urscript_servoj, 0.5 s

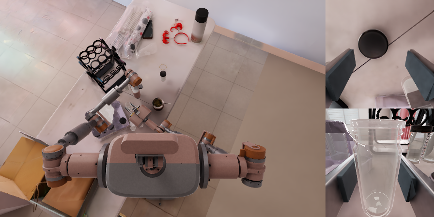R joints 121 -106 -155 -33 28 -24 -4, 429 215 56, 63 77 -5, 77 -63 0, 39. L joints -124 -96 137 -71 -21 98 20, 525 164 59, -1 -1 -100, -92 -40 1, 59. Camera -43 -42 1355, 33 1 -94, 1 -100 -1
servoj([2.1128, -1.8580, -2.6977, -0.5710, 0.4971, -0.4244, -0.0710]) # right
rq_move(127) # right
servoj([-2.1569, -1.6726, 2.3859, -1.2316, -0.3694, 1.7052, 0.3500]) # left
rq_move(61) # left

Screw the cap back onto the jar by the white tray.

servoj([2.1174, -1.8544, -2.7028, -0.5717, 0.4969, -0.4225, -0.0636]) # right
rq_move(255) # right
servoj([-2.1728, -1.6899, 2.3908, -1.1336, -0.3639, 1.6401, 0.3365]) # left
rq_move(59) # left
